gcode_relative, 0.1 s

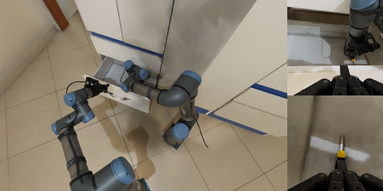R 518 -425 139, -26 -9 -96, 80 54 -27, 1. L 601 -180 392, 7 -78 -62, -95 -24 19, 0. Camera 81 4 1301, 27 -30 -91, -74 -67 0

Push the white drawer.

T1 G91 G1 X0.0 Y0.0 Z0.0 A0.0 B0.0 C0.0 S0.0
T2 G91 G1 X14.0 Y-14.5 Z-8.1 A3.4 B-0.7 C0.3 S0.0
